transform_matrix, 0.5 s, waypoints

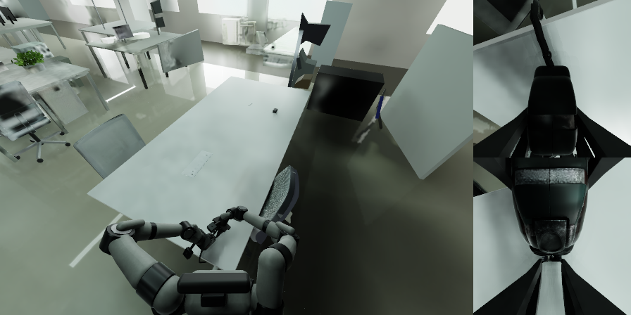R 338 67 33, -43 42 -80, 71 71 -1, 22. L 286 117 71, 19 -18 -96, 69 73 0, 42. Camera -95 -53 1141, 70 -1 -72, -1 -100 0
right matrix: -0.562 0.705 -0.432 0.338 0.565 0.709 0.422 0.067 0.604 -0.007 -0.797 0.033; gripper: 0.022
left matrix: -0.700 0.687 0.194 0.286 0.662 0.726 -0.184 0.117 -0.267 -0.001 -0.964 0.071; gripper: 0.042

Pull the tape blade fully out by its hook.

right matrix: -0.580 0.698 -0.420 0.362 0.564 0.716 0.411 0.044 0.588 0.002 -0.809 0.035; gripper: 0.015
left matrix: -0.699 0.687 0.201 0.287 0.662 0.727 -0.182 0.116 -0.271 0.006 -0.963 0.072; gripper: 0.033
